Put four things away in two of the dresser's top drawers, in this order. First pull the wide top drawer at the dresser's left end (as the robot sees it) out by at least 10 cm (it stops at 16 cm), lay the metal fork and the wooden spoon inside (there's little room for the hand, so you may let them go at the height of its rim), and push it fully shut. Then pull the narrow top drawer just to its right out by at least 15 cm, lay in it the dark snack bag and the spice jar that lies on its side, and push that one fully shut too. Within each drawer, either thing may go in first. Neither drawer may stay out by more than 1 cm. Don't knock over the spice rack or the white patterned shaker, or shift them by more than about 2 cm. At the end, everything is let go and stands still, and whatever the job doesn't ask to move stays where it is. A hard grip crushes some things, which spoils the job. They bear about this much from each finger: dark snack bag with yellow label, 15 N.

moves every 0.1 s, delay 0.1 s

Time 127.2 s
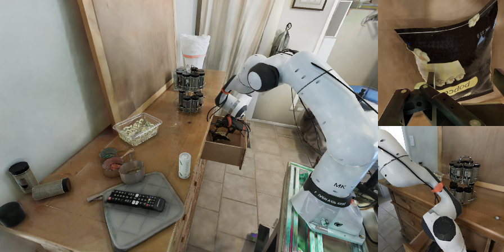C533 R566681515470594514406468514076e586540419

R513447493
R517431490
R518421485
R519418481
R515419475498500499500
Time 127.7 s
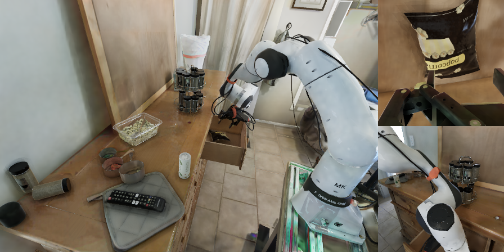C533 R571662516469594517406467512076e588528415

R511422470498499499500
R495432459499494499489
R480441450500490499489
R470458448500488499492
R467472451501488498500
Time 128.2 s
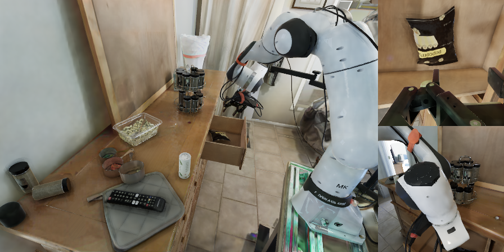C533 R569634505467593515406466502065e595507400

R470481457502488498500
R481489471502492497500
R482490475503491497500
R479489475504490497500
R474487473505489498500
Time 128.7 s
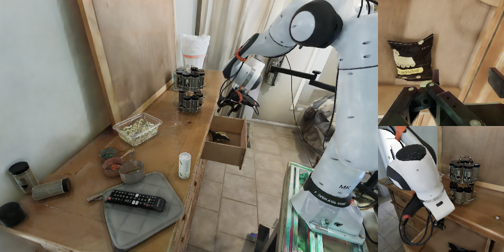C533 R558629491466593511406467490065e597499390

R478488479505491498500
R477487478505491498500
R476486476505490498500
R473485473505488498500
R478487480504491499500
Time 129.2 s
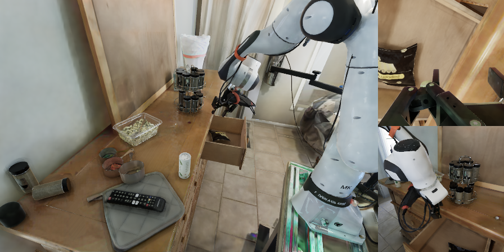C533 R547625480464593510409468476065e599496384

R477487479504491499500
R476487478505490499500
R472486475506488498500
R477488481505491498500
R476487480505491499500
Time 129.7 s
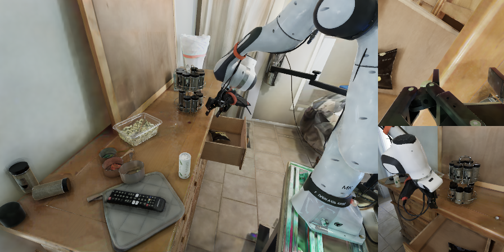C533 R537621469463593508413469462065e601493379

R475487479505491499500
R472485476505489499500
R477488481505491499500
R475487480505491499500
R474488479505491499500
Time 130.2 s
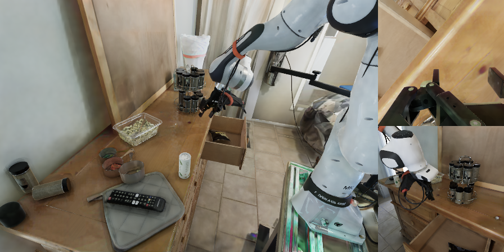C533 R527617459462592506419470450065e603491375

R470487476505490499500
R475489482504492499500
R474489481505492499500
R473489480505492499500
R469488476505491499500
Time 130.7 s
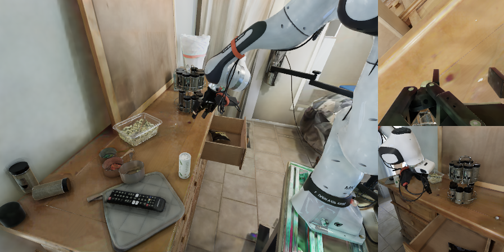C533 R518614449461592504427472438065e604490372

R474490482504494500500
R472490481505493500500
R471490480505493500500
R467489476505491500500
R473491482505493500500
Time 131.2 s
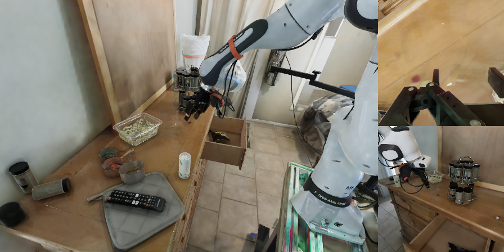C533 R509611440460592503435474428065e604489369

R471491481505493500500
R469490481505492500500
R464490477505491500500
R468491484504493500500
R466491483505493501500
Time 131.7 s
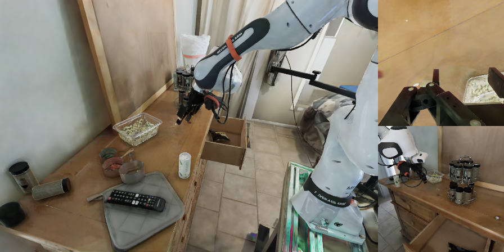C533 R498608428460592501447477418065e603489367

R464491483505492501500
R460491479506491501500
R465493485505493500500
R463495484505492500500
R461497484505492500500
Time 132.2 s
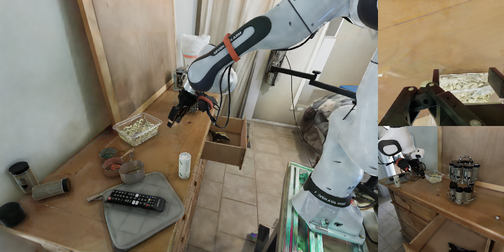C533 R489605418459591500457480412065e602489365

R457498480506491501500
R462500486505493500500
R460500484505492501500
R458500484506491501500
R454499480506490501500
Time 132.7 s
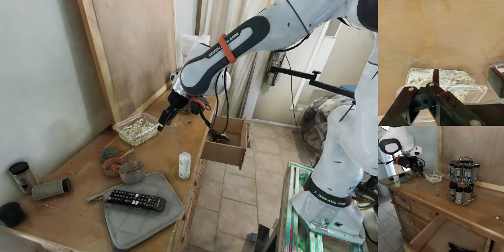C533 R480603408458591498468483407065e599490363

R460500485505492501500
R459501484505491501500
R458501483506490501500
R454501479507489502500
R459501484506492501500
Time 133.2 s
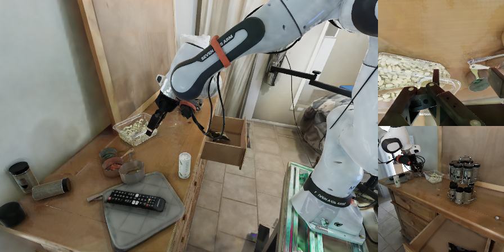C533 R468601397457590497482488402065e594492362

R458502482505491502500
R456502481506491502500
R452502478506489502500
R458502483505492502500
R457503481505491502500
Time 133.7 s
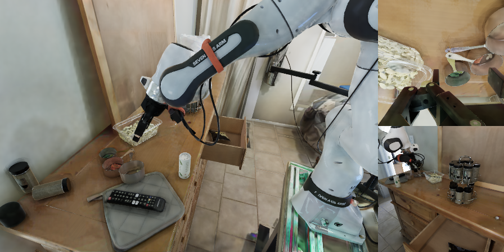C533 R458600387456589495495492400065e588494361

R456503480506490502500
R452502476506489502500
R458503481505491501500
R457503480505491501500
R456504478505490501500
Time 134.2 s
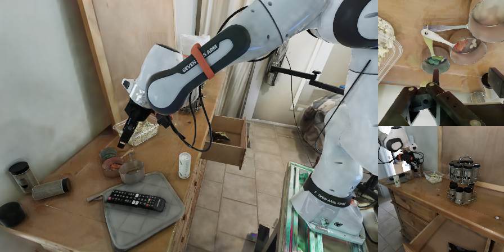C533 R447599377454589495508498400065e582498360

R453503474505489501500
R460504480504491501500
R459504479504490500500
R457504477505489500500
R453503474506488501500
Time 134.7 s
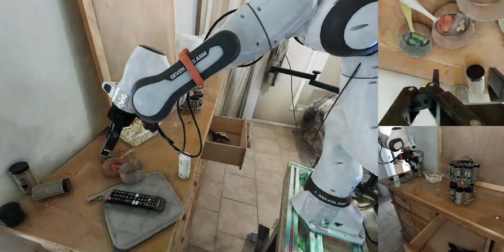C533 R437599367453588492521503402065e576502359

R459504479505491501500
R458506477504491501500
R457507476505490501500
R453507473505489501500
R459507479504491500500
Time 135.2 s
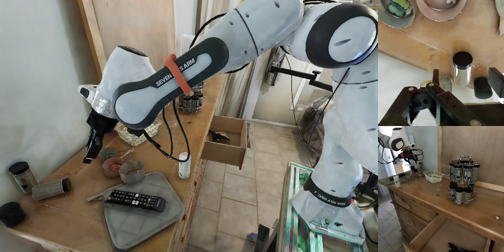C533 R426598357453588490534508406065e569508357

R460512482504493500500
R462516486504494500500
R464518487504494501500
R467518488503495501500
R471517490503496501500
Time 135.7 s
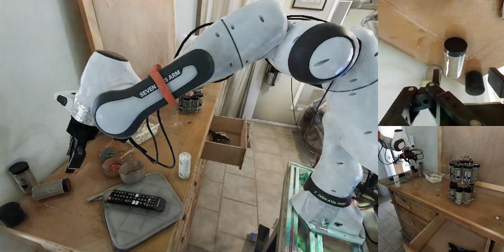C533 R417601349453587489542511410065e562515356

R475513494503497500500
R479513497
R482513499
R484514500
R485515500
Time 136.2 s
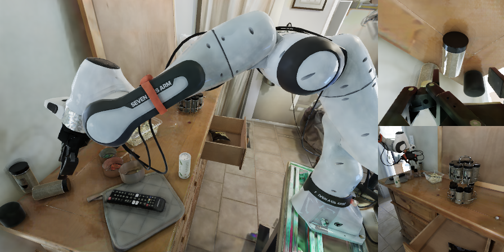C533 R413604348453587489544512411065e559520355

R485515500
R486514499
R487511500
R489509500
R489507500
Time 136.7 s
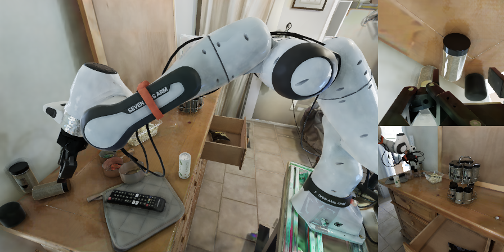C533 R412607347453588489545512411065e557522355

R490506500
R490506500
R490506501
R491505501
R492502501
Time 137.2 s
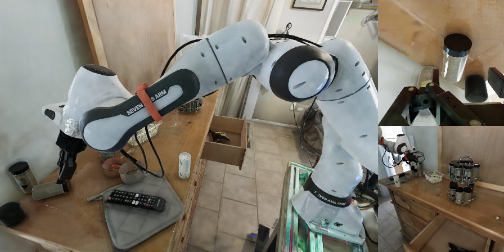C533 R411608347453588489546513412065e556524355

R495499500
R497497500
R500497500
R501498500
R502499501
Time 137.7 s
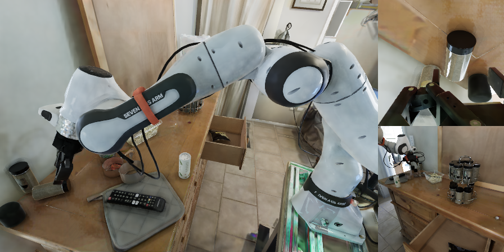C533 R409608347453588490545514412065e555526355

R502500501
R502500501
R502500501
R502500501
R502500501
R502500501
R502500501
R502500501
R502500501
R502500501
R502500500
R502500500
R502500500
R496512497
R490523494500501500500
R489523493
R484527493
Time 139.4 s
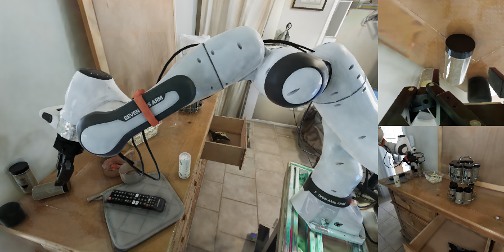C533 R410612347455589490544513411065e554528355

R479525495
R475523496500502503500
R475519497500502503500
R476517498500501504500
R478514498500501503500
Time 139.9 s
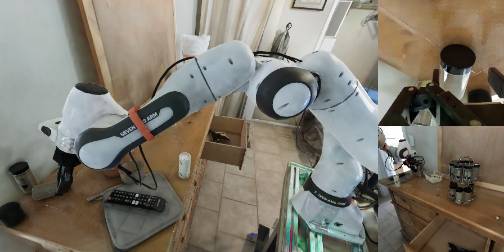C533 R407620345455589491544513411065e551533354

R480511498499501503500
R481510498499501503500
R483509498
R484509498
R484509498
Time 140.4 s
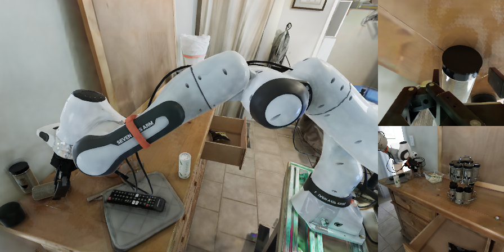C533 R404624345455589491543513411065e549539353

R485507498
R487506499
R489504499
R490503499
R491502499
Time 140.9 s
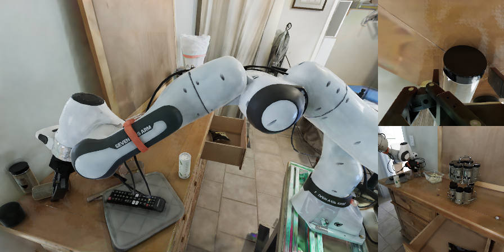C533 R403625345454588491543513411065e548542353

R491502499
R491501499500500502460
R493500499500500502460
R495498499500500501460
R497499500500500501460
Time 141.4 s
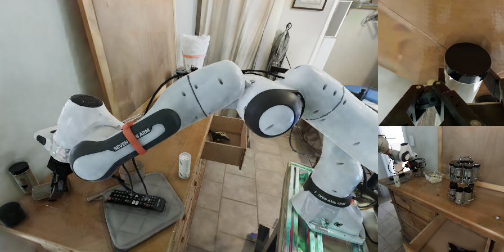C533 R401625344453588491543513411048e547544353

R499500500500500500460
R500500500500500500460
R501500500500500500460
hold
hold
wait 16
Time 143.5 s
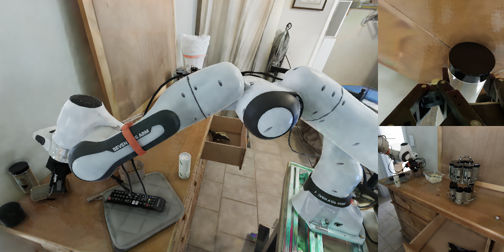C533 R400625344452587491543514411044e547545353

hold
R505486501
R508473502
R518460509500501499490
R527449515
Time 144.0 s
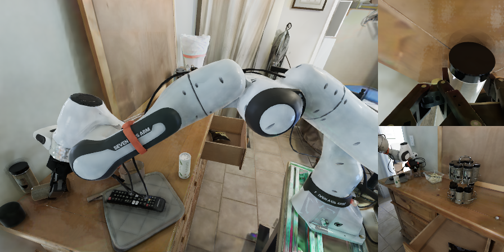C533 R402622344453588491543514411044e549540354

R537455524499502498490
R543465529498503498490
R547476530498503498490
R539485521498502498490
R538488519497502499490
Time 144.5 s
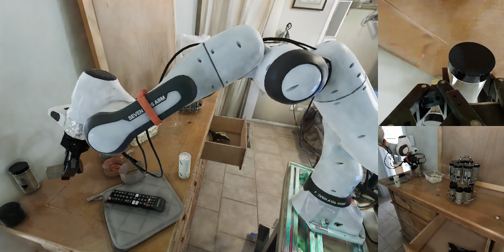C533 R412611354454589493539513409044e556524357

R538487519497502499490
R539485522497502499490
R532484519497501500490
R532482520497501500490
R533482521497501500490
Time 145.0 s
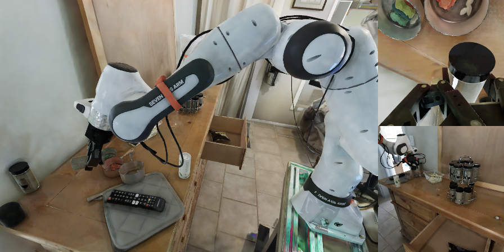C533 R426610362457590494535510407044e564513360

R536482523497502500490
R529483519497501501490
R530482520497501501490
R530482521497501501490
R533481523497501501490
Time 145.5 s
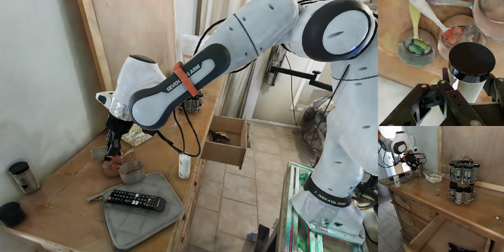C533 R439607371460591494532508405044e573505363

R526482519
R527482520498501501490
R528481521498501501490
R531481524498501501490
R524482520
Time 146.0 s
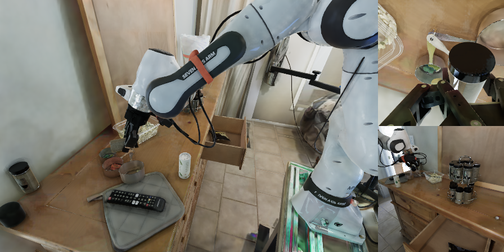C533 R453605381462592494528506404044e583498365

R526481521498501501490
R527481521497501501490
R531481523497502500490
R525482518
R526481519497501500490
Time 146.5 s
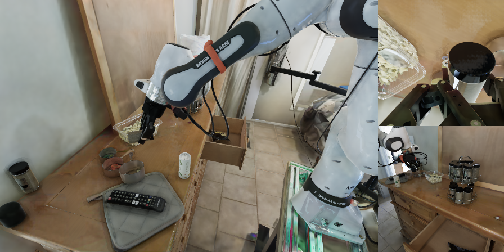C533 R464602389462593495524504403044e591493365

R527481520
R530481524497501500490
R524482521
R525483522498501500490
R526483523498501500490
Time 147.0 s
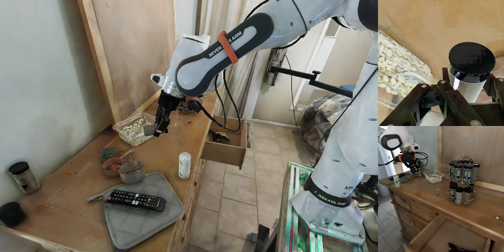C533 R477600399465593495520502402044e600490364

R529484526497501500490
R523484522
R524485524498501501490
R525486525498501500490
R528487527498502500490
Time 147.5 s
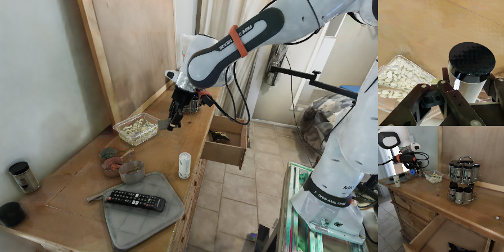C533 R489599407467594495516501401044e606488363

R521487523
R522487524498501501490
R523489525498501501490
R526490528498502501490
R519489524
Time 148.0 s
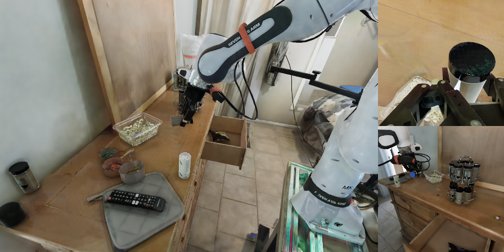C533 R501600416469595496511499401044e611486362

R520491526498502501490
R521492527498502501490
R524494530498502500490
R518493526
R519494528499501501490
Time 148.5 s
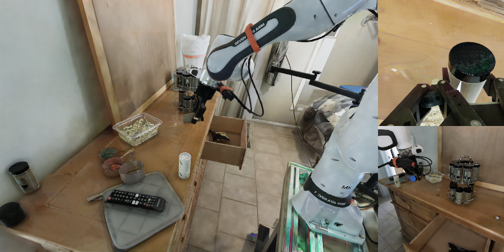C533 R513602425472596496505498400044e615486363

R520496530500502500490
R524498533500502500490
R518496529
R519498531500501500490
R520500532500502499490
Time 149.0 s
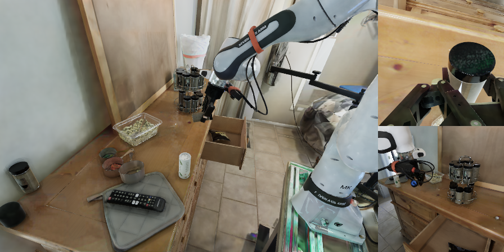C533 R525605435473596497499497400044e616486364

R523503536500502499490
R518502532
R518506534501501499490
R518509536501502498490
R520512540501502498490
